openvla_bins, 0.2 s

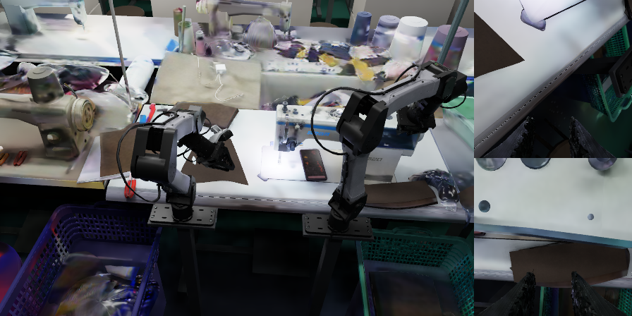R 504 -81 1187, -4 43 90, 100 8 1, 29. L -26 29 1266, 70 55 46, 61 -13 -78, 28. Camera 986, 0 -74 -67

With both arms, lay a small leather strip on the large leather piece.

141 141 128 126 124 129 75 148 133 123 139 137 142 77
